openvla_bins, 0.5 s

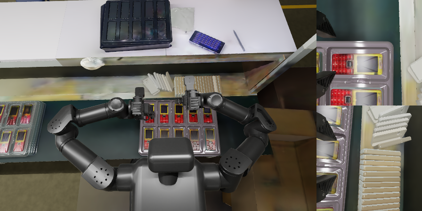R 161 -26 1066, -6 1 100, 100 -6 6, 69. L -81 71 1047, 1 33 94, 100 0 -1, 69. Camera 1144, -1 -35 -94

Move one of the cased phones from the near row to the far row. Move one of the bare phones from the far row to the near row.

113 145 135 99 134 132 163 139 167 122 126 128 128 161
